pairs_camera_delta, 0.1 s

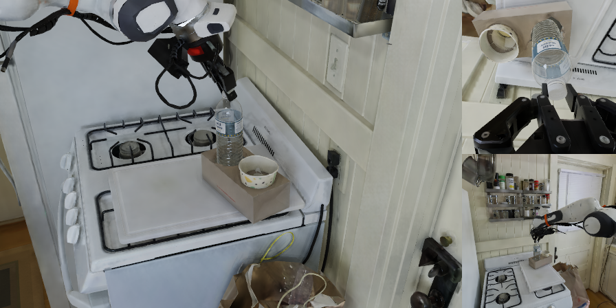R -7 -140 1098, 37 65 66, -46 -49 74, 28. Camera 779, 1 -84 -55

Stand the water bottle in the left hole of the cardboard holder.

position x=-3 y=+20 z=+15 rotation rx=+0.7 ry=+0.4 rz=-1.0 grip=-28
